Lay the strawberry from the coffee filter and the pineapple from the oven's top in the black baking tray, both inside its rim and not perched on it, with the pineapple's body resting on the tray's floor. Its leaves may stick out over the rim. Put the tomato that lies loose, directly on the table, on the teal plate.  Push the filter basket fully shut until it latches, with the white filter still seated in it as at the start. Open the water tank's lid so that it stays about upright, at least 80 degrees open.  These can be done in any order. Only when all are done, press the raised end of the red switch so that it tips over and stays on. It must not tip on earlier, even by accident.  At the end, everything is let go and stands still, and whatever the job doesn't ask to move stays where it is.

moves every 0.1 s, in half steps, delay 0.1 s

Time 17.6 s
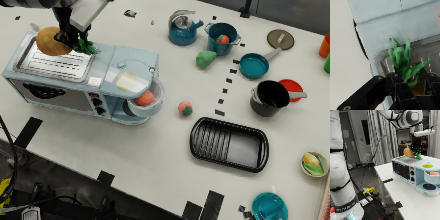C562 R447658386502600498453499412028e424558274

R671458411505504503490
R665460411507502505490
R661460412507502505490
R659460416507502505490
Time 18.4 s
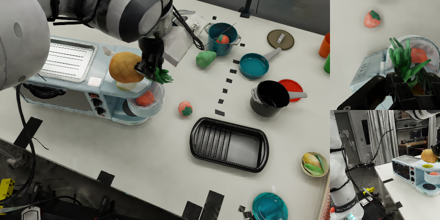C562 R501656356501600497446498416028e433556266

R658492443507502502490
R659512450507502502490
R657538459507502502490
R658558464508502501490
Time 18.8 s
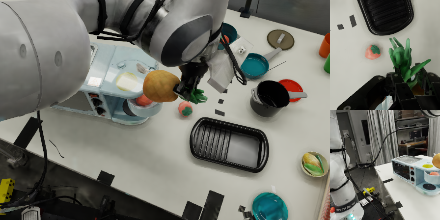C562 R523659342499600496443497418027e439558267

R659580471509502498490
R657594472509502498490
R647598478509502498490
R639594485509502498490
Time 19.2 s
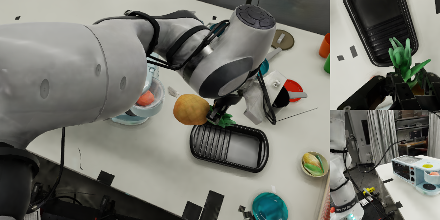C562 R542675332498600496441496420027e450565273

R614568498509500498490
R594544509510500497490
R566512523510498497490
R546488529512498495490
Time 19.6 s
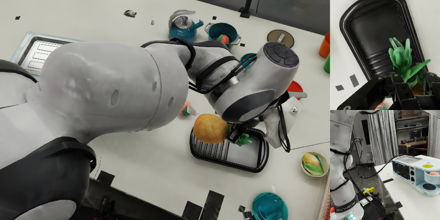C562 R554689327498600495439495421027e459572278

R533474533512496495490
R527470532512496495490
R523470530512496495490
R522474529510496497490
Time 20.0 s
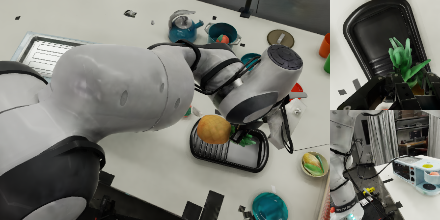C562 R556688328498600496439496421027e460574279

R518478524509498498490
R513486515506498498490
R506494508
hold
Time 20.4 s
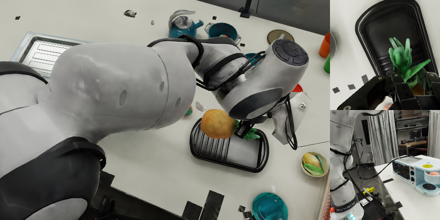C562 R558685331500600500440500420027e461574278

hold
R497504500
hold
hold
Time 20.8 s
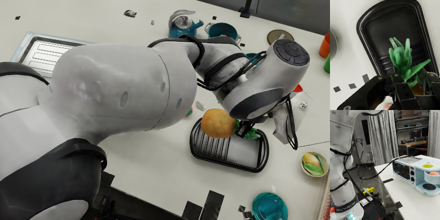C562 R558685331500600500441500420027e461574278

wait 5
R498520504500502500490
R496542508
R497570515500504500490
R497592518500506500490
R499602517500506500490
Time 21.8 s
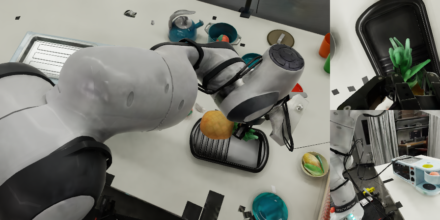C562 R558693332500600500440500420027e463577280

R500602513498506501490
R501584507
R504566505
R506546508
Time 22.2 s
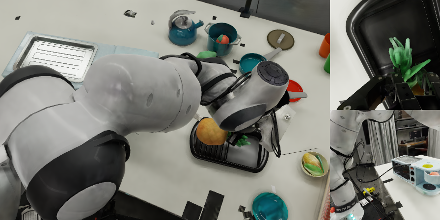C562 R557707333500600499440499420027e466582284

R508534506
R508528509
R508528509
R508520509503504500532
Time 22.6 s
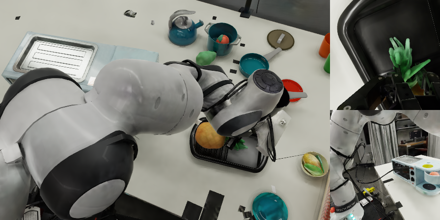C562 R557713333500600499439499421027e468585285

R508512509503504500532
R508506509501504502531
R508502509500502500522
R508500509500502500514
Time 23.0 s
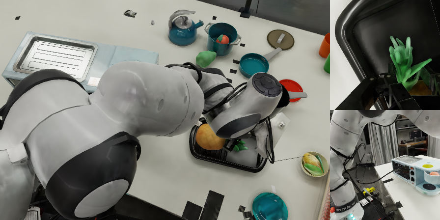C562 R557714333500600500439500421053e469586285

R504500507500502500505
R503500503
R500502500
hold
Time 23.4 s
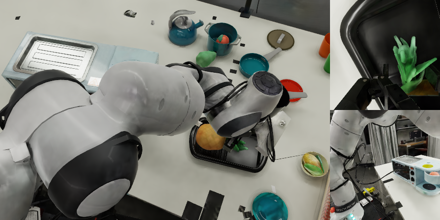C562 R558714334500600500438500421058e469586285

hold
hold
hold
hold
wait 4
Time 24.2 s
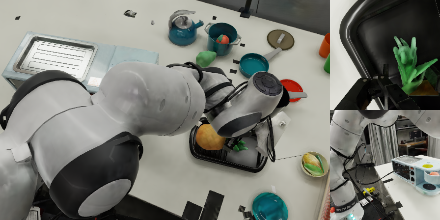C562 R558715334500600500438500422058e469587285

hold
hold
R500470500
R500444500
R499406498
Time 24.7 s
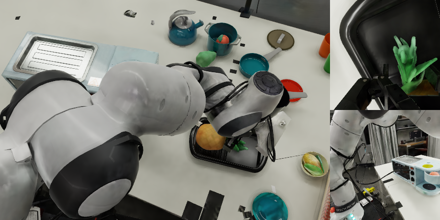C562 R558713335500600500438500421058e469585285

R498376494
R481372477499496498500
R465378459499494498500
R442412437497488500505
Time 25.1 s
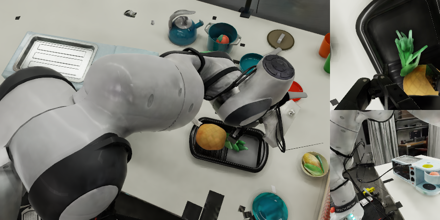C562 R558696335500600501439501421058e465579281

R419444419497484500505
R415470420497482500507
R418482428499482498500
R414486454500478497507
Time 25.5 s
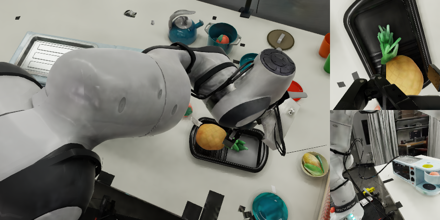C562 R549689327498600499443498418067e458570275

R410488477502474496500
R404492526503468495505
R400496568503464495500
R414500591504466492500
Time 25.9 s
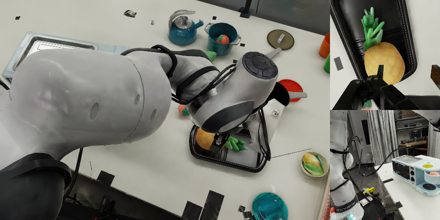C562 R538688328496600499453497412074e453565272

R431504595502470493500
R448508596502472493500
R459510600502474493500
R465512616502474493506
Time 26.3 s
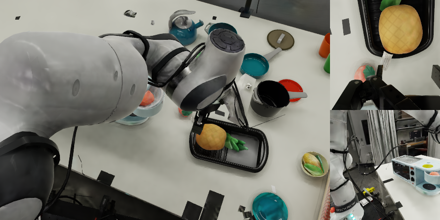C562 R526688343497600499466498406073e449565276

R466518633502474493506
R473520617500478494505
R482520596499482496500
R497518555497490497500
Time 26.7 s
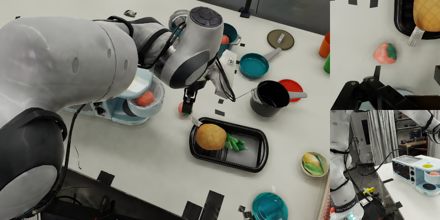C562 R519689361499600501478501403080e449568281

R508512525497494497500
R512508508
R510506502
R507504499
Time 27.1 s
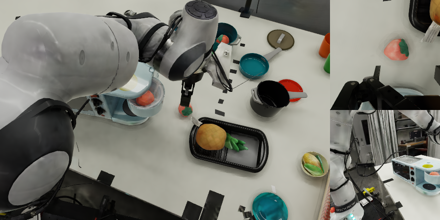C562 R519690364499600501480501402080e450570283

R507506499
R506506498
R504504499
R503502500
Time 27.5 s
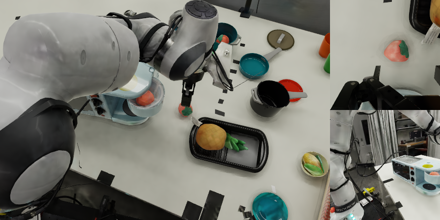C562 R520690364499600500480500402080e450570284

hold
hold
hold
hold
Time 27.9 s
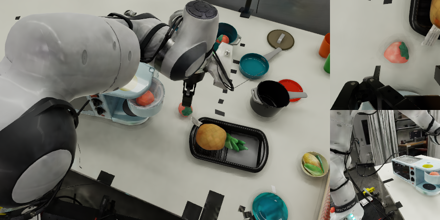C562 R520690364500600500480500402080e451571284

hold
hold
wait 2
R495522504500506500500
R493546511500512500500
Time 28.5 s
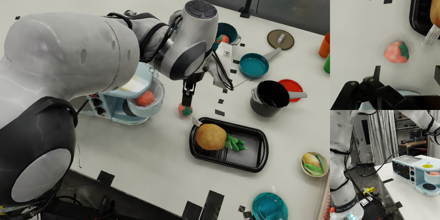C562 R520691364500600500480500402080e451571285

R492578515500514500500
R492602522502516499500
R500606521503512497500
R505600519506508498500
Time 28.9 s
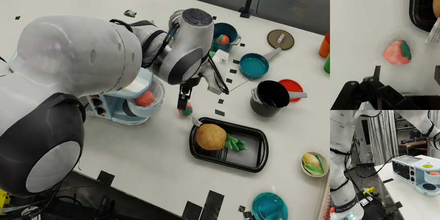C562 R518702365499600498473497404080e452575288

R509582516506504498500
R510566515506502498500
R510554515506502498500
R509548514506502498500
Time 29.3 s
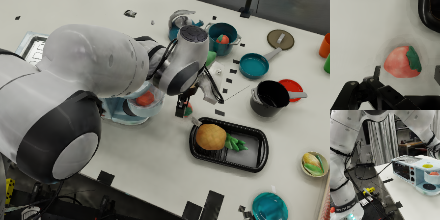C562 R518713365499600497472497404080e455580292

R507532515507502499500
R507520515507502499500
R507510515507502499460
R506504513509502498460
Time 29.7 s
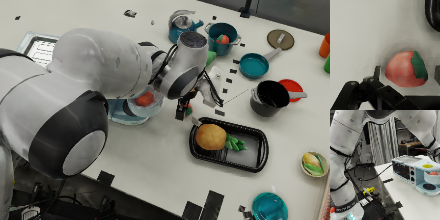C562 R518717366499600497472497404077e456583294

R505502512507502499460
R503502510507502499460
R501504507506502500460
R500504506506502500460
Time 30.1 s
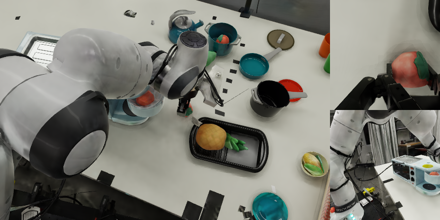C562 R519717367500600498472499404048e457583294

R498504501503500500460
R497504500501500502460
R496502498501498502460
R496500498
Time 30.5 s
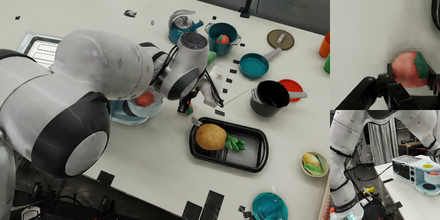C562 R519717367500600500471500404048e457583294

R496500498
R495500497
R496500498
R496500498
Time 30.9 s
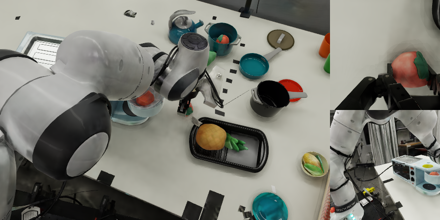C562 R519718367500600500471500404048e457583294

R497498497
R497498497
R497498497
R497498497
